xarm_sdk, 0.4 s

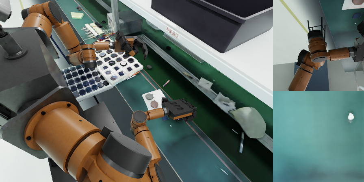R 501 -378 33, -4 -21 -98, -68 73 -13, 76, tips -95 -69 153, -122 -148 155, -98 -166 152, -38 -91 42, -19 -109 34. L 428 -1 303, -19 -96 -19, 79 -3 -61, 76, tips -95 68 154, -122 148 154, -97 167 151, -37 90 42, -18 109 35. Camera 70 -559 823, 32 51 -80, 84 -54 0
right.set_servo_cartesian([501.4, -377.7, 33.3, -172.7, -10.0, -138.2])
right.set_gripper_position(431)
right.move_thumb(-95.4, -68.8, 153.3)
right.move_index(-122.0, -147.8, 155.0)
right.move_middle(-97.5, -166.5, 151.8)
right.move_ring(-37.7, -90.5, 41.8)
right.move_little(-19.0, -108.9, 34.0)
left.set_servo_cartesian([428.2, -1.4, 303.2, -107.3, 49.9, 155.5])
left.set_gripper_position(428)
left.move_thumb(-95.0, 68.1, 153.9)
left.move_index(-121.8, 148.2, 154.2)
left.move_middle(-96.9, 166.6, 151.2)
left.move_ring(-37.1, 90.5, 42.0)
left.move_little(-18.5, 109.1, 34.7)

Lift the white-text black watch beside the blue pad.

right.set_servo_cartesian([501.0, -377.4, 24.1, -172.6, -10.2, -138.3])
right.set_gripper_position(423)
right.move_thumb(-95.1, -69.2, 153.0)
right.move_index(-122.2, -148.1, 155.0)
right.move_middle(-97.8, -166.8, 151.7)
right.move_ring(-37.5, -90.6, 42.3)
right.move_little(-19.1, -109.1, 34.2)
left.set_servo_cartesian([428.2, -1.5, 303.2, -107.3, 49.9, 155.6])
left.set_gripper_position(423)
left.move_thumb(-94.6, 68.8, 153.3)
left.move_index(-122.2, 148.8, 154.2)
left.move_ring(-37.2, 90.7, 42.2)
left.move_little(-18.7, 109.4, 34.6)
